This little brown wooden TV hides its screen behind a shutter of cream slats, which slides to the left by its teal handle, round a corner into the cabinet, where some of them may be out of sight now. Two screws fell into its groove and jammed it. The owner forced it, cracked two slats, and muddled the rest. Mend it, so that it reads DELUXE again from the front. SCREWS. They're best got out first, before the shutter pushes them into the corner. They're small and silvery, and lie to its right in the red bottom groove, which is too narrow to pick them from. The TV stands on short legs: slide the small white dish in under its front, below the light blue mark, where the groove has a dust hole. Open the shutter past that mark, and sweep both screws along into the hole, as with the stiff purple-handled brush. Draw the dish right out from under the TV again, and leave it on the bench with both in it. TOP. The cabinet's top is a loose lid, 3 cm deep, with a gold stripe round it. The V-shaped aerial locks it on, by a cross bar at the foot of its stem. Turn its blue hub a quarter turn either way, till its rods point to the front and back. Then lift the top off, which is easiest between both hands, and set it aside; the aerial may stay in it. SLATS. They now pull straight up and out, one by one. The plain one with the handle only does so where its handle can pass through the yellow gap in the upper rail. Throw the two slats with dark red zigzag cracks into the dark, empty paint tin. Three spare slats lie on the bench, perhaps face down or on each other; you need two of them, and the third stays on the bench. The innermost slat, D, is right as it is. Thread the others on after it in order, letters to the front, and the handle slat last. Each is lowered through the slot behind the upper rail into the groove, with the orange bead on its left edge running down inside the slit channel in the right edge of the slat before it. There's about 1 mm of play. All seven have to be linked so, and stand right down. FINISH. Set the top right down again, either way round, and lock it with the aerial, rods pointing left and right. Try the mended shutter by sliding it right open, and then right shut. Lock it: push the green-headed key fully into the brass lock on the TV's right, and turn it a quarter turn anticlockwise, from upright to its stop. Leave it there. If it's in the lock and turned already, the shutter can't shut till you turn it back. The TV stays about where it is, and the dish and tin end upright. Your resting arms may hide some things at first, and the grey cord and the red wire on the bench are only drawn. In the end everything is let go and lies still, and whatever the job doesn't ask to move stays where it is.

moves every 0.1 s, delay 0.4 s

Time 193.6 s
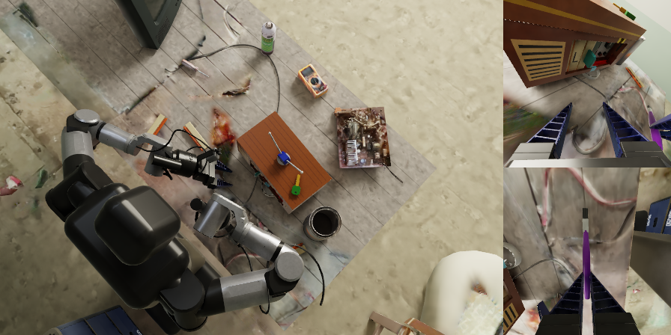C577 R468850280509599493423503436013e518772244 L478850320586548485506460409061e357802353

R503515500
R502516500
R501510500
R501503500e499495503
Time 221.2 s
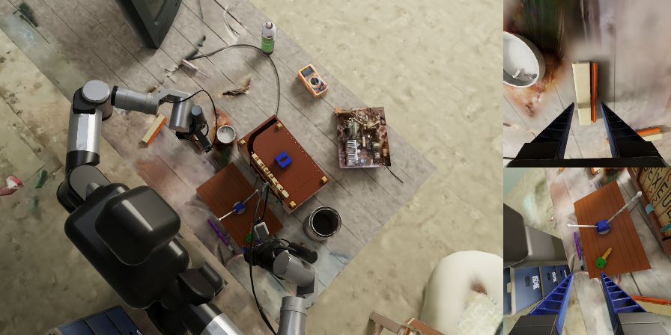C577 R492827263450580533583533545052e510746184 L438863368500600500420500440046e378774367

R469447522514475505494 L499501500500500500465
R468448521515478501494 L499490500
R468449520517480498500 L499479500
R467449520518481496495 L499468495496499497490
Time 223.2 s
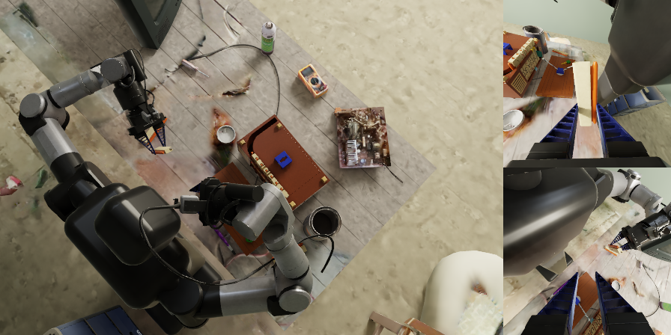C577 R452763291429568518503477597034e522754234 L421797331540543419423467445035e338772356

L496481487490496503490
L498490493495498501490
L499497498e500507498
Le502506500
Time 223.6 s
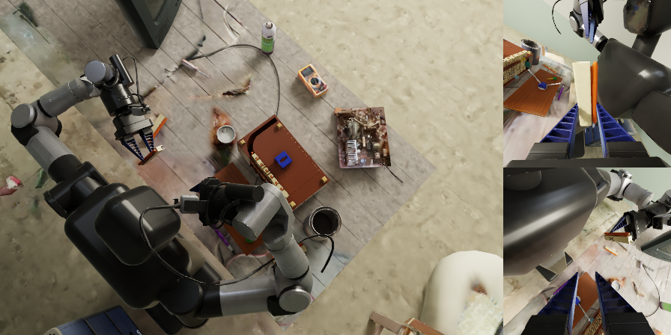C577 R452763291429568518504477597034e522754234 L418780321548518414435442451035e331775350

hold
hold
hold
R493495505499497505500 L505500492501506499490
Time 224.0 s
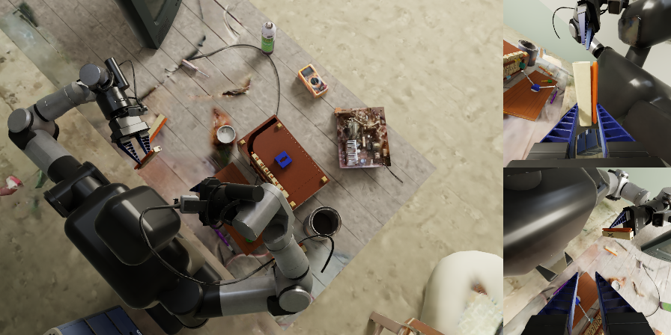C577 R452763291429568518504477597034e522754234 L417777318550514415437438453035e329777348

R486490510499493510500 L509500484502511498490
R485489512498492511500 L515500473504518496490
R487489511498493510500 L520501464505524495490e557510534
R493494506499497506500 L520502463506525495490e567518530
R499498502 L518500466505523495490
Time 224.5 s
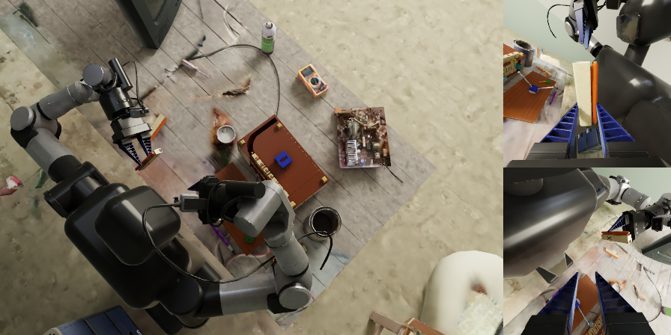C577 R450761292425565515501478598034e521755236 L418777316546514412434439456035e333777351

L514500475503517497490
L510500483502512498490
L505500492501505499490
Re499504503 L501500498
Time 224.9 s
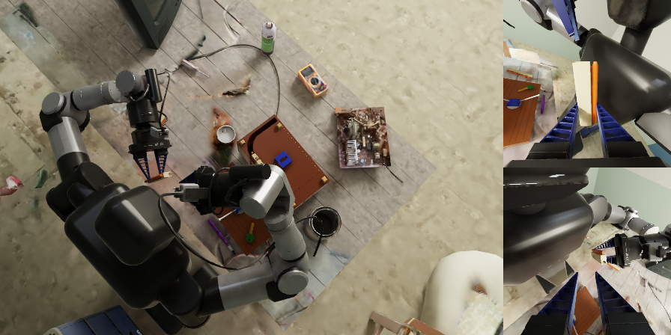C577 R446758295418556508496480598034e519757244 L426777303517518403419447476035e353780361

Re499504503
hold
hold
hold
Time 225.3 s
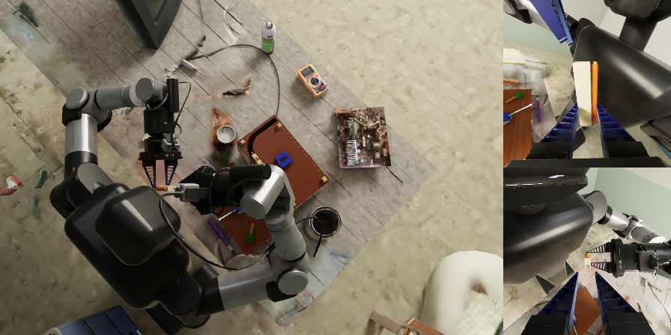C577 R446758295418556508496480598034e519757244 L429777297504520402415450486035e368783364

R493504501
R487508502
R483511501
R482511502501500500500
R484510502
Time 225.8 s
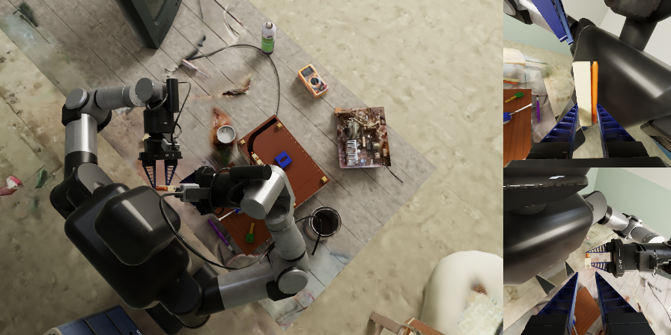C577 R445758296418556509496480598034e519758244 L429777297504520402415450486035e367783364

R486509501
R492506500500500500466e497509506
R497503499500500500466e498508505
R499500499500500501481
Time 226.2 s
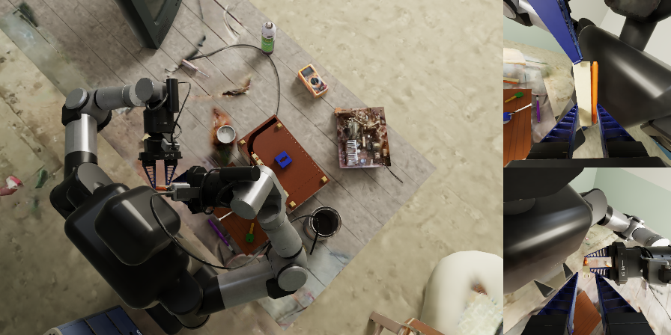C577 R439762297417556510497479598034e519761246 L429777297504520402415450486035e367783364

R499499500500500500487
R499499500500500500487
R500499500500500500487
hold
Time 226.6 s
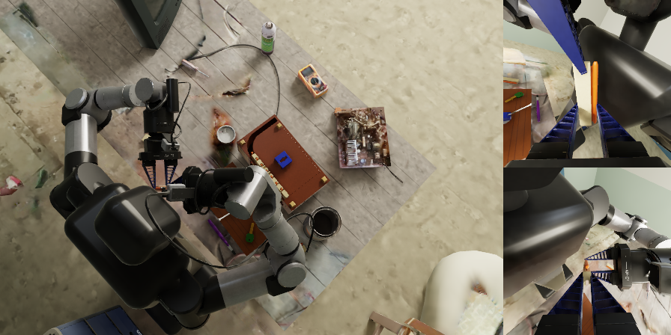C577 R436764297417556510497479598014e518763247 L429777297504520402415450486035e367783364

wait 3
L501500500500500500527
L501500500500500500527
L500500500500500500523
L500500500500500500505
hold
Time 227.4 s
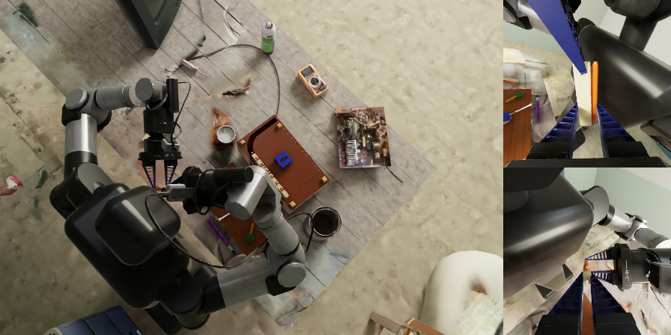C577 R436764297417556510497479598014e518763247 L429777297504520402415450486037e367783364

hold
hold
L499497513
L499495526
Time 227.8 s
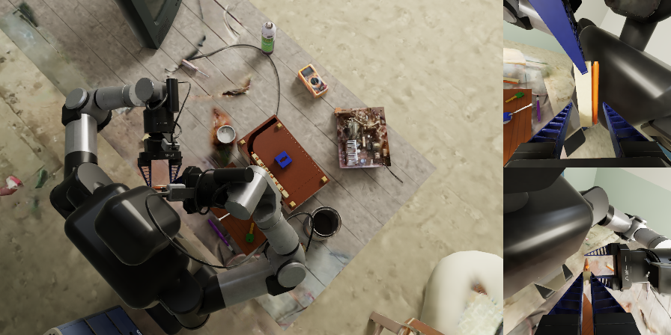C577 R436764297417555510497479598014e518763247 L429777297505520402415450486061e367782365

L506497531500495506500
L513500531499490513500
L519506524498485520500
L523511517498481524500
L523513515498480525495
L523514515498481525495
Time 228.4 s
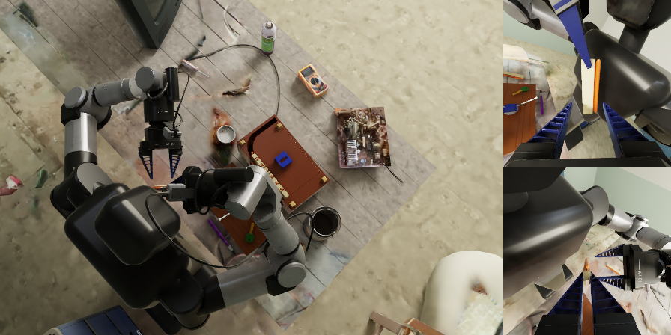C577 R436764297417555510497479598014e518763247 L431776307508520402419444482061e367780365

L526515514498481525494
L527515514498481524500
L530516513498481524500
L532517512499481525500
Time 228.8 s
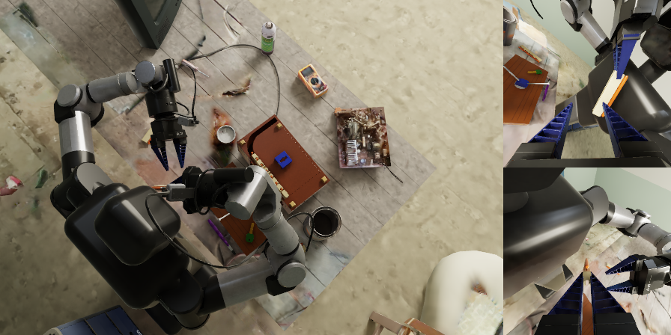C577 R436764297417555510497479598014e518763247 L440780314526523406450420467058e364776365

L535518511499482525495
L538519511499482525495
L539518508499482525495
L539517507499482524500
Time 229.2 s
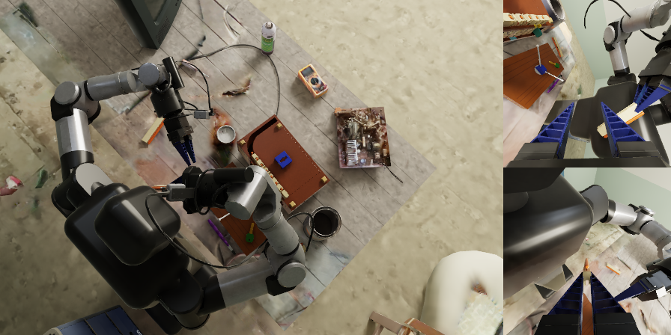C577 R436764297417555510497479598014e518763247 L453787319542533415494408462054e364772366

L537516504498482524500e533495500
L536515503498482524500e534494499
L534512501498482523495
L532511501498481523495
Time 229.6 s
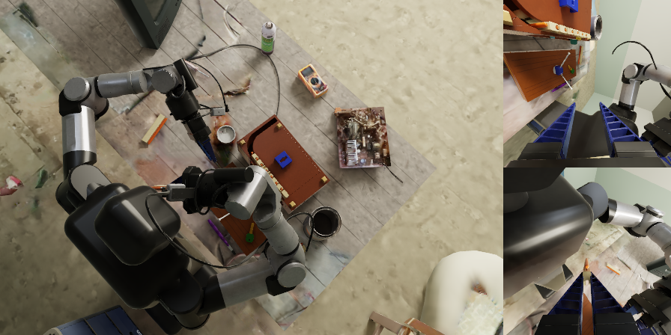C577 R436764297417555510497479598014e518763247 L469795324548549427540414469048e373768367

L530511499497480523495
L530511498497480524500
L531513495498481524500
L532514493498481523500
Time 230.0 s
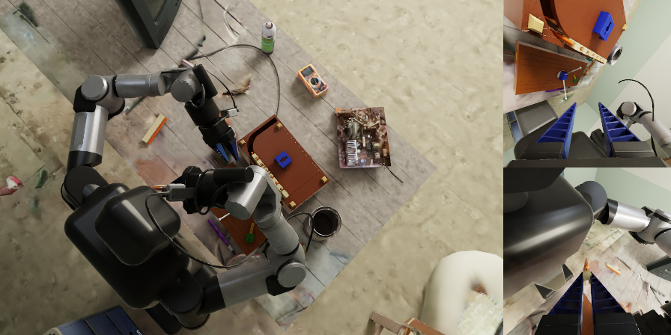C577 R436764297417555510497479598014e518763247 L483802325546564439575435489044e388764367

L534517488498478520493
L537519485498475518493
L535519482498477516494e538503473
L533519482498478515500e538506469
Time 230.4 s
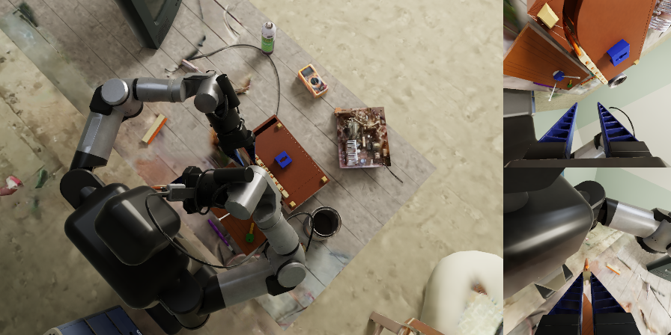C577 R436764297417555510497479598014e518763247 L496807323538577448592466517040e405759361

L524514485498484511500
L517509491499490507500
L508504498500495503500
L502501500
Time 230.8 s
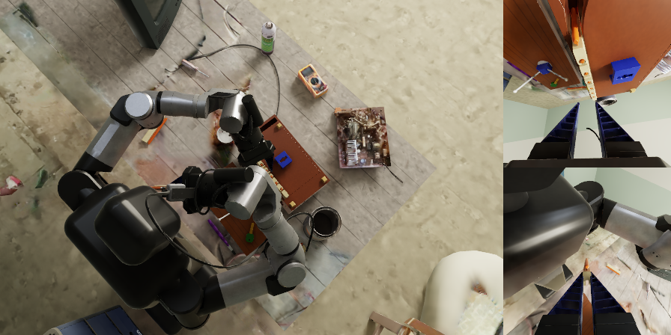C577 R436764297417555510497479598014e518763247 L511816316533584457586492550032e421757351

hold
hold
L501510501500500500495
L501519500501500500495
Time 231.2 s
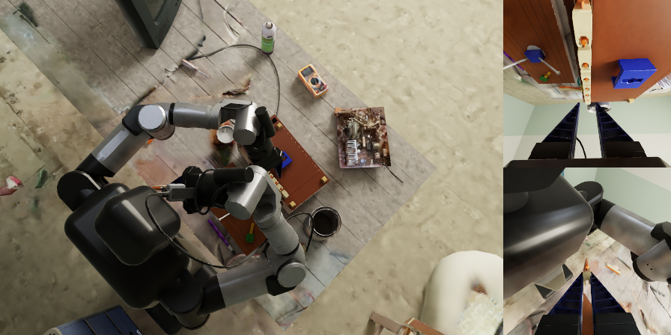C577 R436764297417555510497479598014e518763247 L517819312530586460580500560032e428759344

L500525498500500501494
L499522496
L500513498500500500474
L499505499500501500476
L501501500500500499486
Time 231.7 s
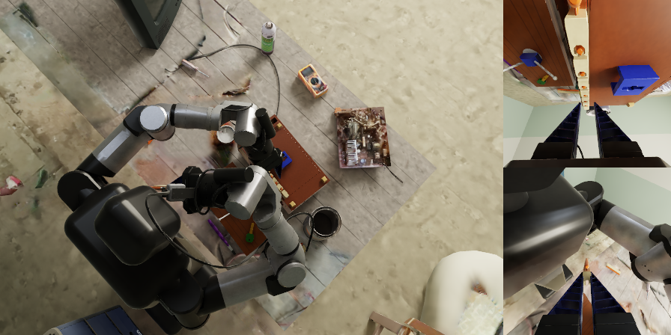C577 R436764297417555510497479598014e518763247 L517824312531587461580499561026e429760343

L501501500500500500486
L500501500500500500486
L500493501
L500486501
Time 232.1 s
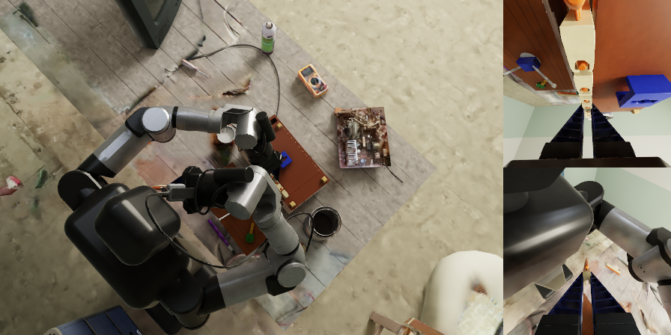C577 R436764297417555510497479598014e518763247 L517828312530587460580500560014e429763343

L500480500
L501479500
L501477500
L500475500
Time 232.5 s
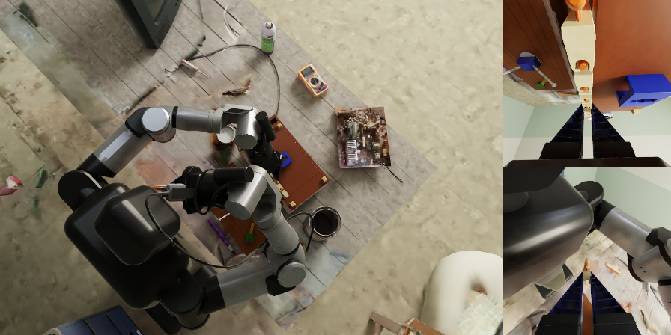C577 R436764297417555510497479598014e518763247 L517827312530587461580500560014e429762343

Re498504503 L500463500
Re498504504 L500452500
L501448499
L501449500e505481488
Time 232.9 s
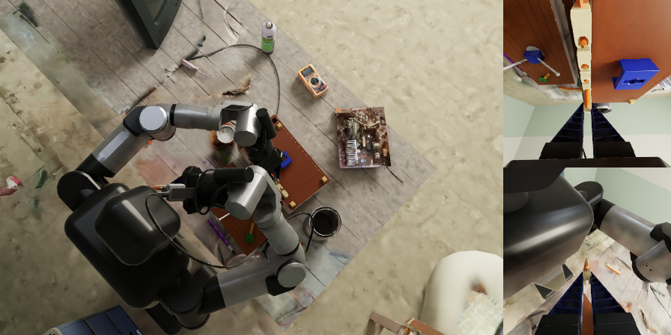C577 R436764297417555510497479598014e518763247 L517819312530587461580500560014e429758343

L501461500e505487489
L502471498
L500486499
L501494498
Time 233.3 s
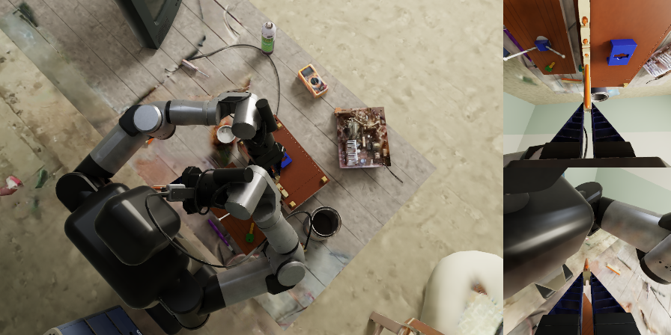C577 R436764297417556509497479598014e518764248 L517801312530587461580500560014e430750340

R511503501497502498490 L490498503
R522505502495504496490 L481496507
R539508506491507494490 L467494516498500499490
R550510507488508492490 L457493518497501499490
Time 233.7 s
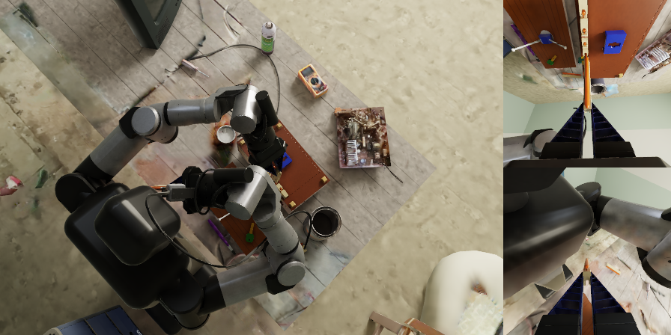C577 R436764297417556510497479598014e518764248 L517791312531587461580499561014e430746338

R555512512486511488490 L451493522497501499490
R556514516485514484490e497465500 L450492520497500499490e452510534
R555516518484515483490e493462505 L455493520497500499490e456511526
R556518519483516481490 L459494517497501499490
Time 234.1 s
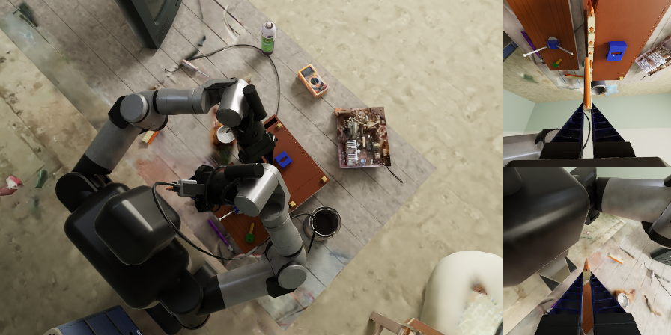C577 R448767298422562509502489599014e518760246 L507789317531586460579500561014e421746348

R552521517489520486490 L471496512
R552523515497525489490 L479497508
R551527511501527491490e510496468 L489498502
R549528507502527492490e510496464 L496499501
